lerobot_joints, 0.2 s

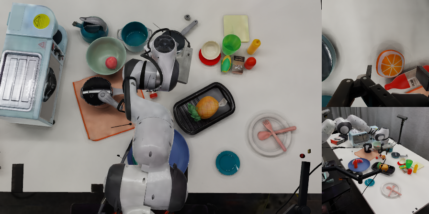R joints -10 45 4 -82 -3 127 -85, 717 -82 55, 0 0 -100, -98 18 1, 77. Camera 302 -82 1384, 21 1 -98, 2 -100 0
{"j1.pos": -9.9, "j2.pos": 44.9, "j3.pos": 4.4, "j4.pos": -82.1, "j5.pos": -3.0, "j6.pos": 127.1, "j7.pos": -84.9, "grip.pos": 88}

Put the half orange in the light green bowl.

{"j1.pos": -9.8, "j2.pos": 45.6, "j3.pos": 4.2, "j4.pos": -81.9, "j5.pos": -3.1, "j6.pos": 127.6, "j7.pos": -84.8, "grip.pos": 88}
